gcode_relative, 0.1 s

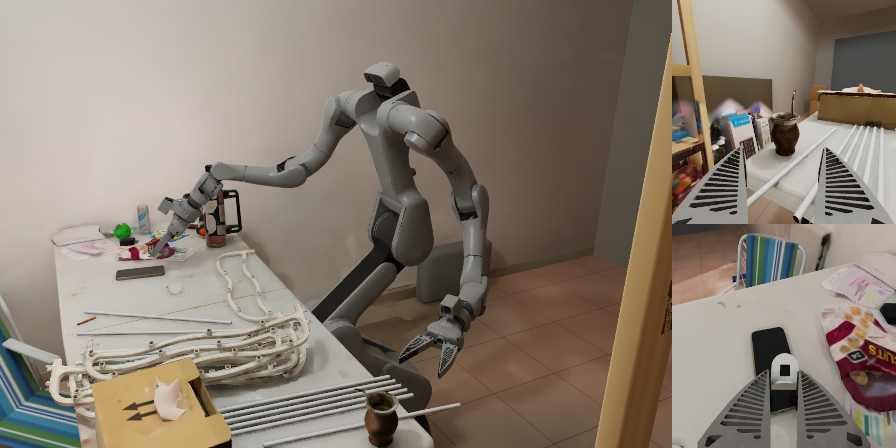R 520 -509 84, 60 -25 -76, -39 -92 0, 35. L 65 587 101, 86 49 -14, 49 -87 0, 98. Base. Camera 813 1632 941, -41 -84 -34, -90 44 0

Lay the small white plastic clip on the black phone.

T1 G91 G1 X0.0 Y0.0 Z0.0 A0.0 B0.0 C0.0 S31.0
T2 G91 G1 X0.0 Y0.0 Z0.0 A0.0 B0.0 C0.0 S99.5
M100 (base) 0.6 -4.8 0.5
